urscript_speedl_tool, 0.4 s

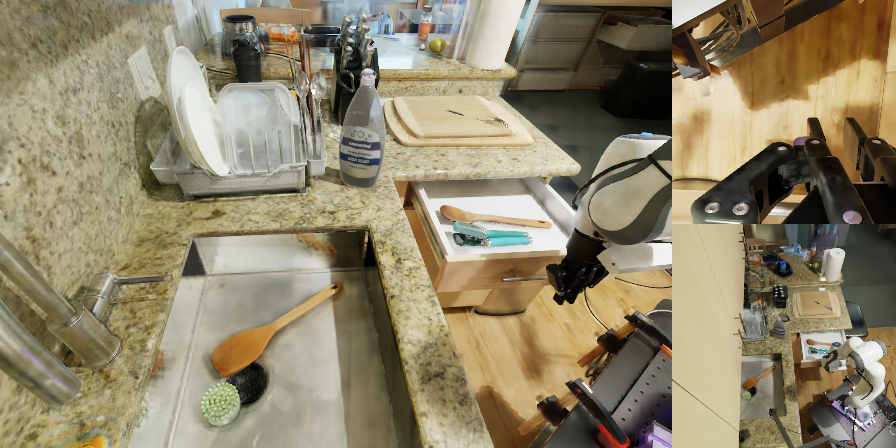R 504 574 400, 1 98 -21, -99 -2 -15, 22. Camera 670, 2 68 73, 100 -3 0

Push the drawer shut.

speedl(in_tool([-0.126, 0.001, -0.023, 0.00, -0.22, 0.00]), a=5)
rq_move(193)
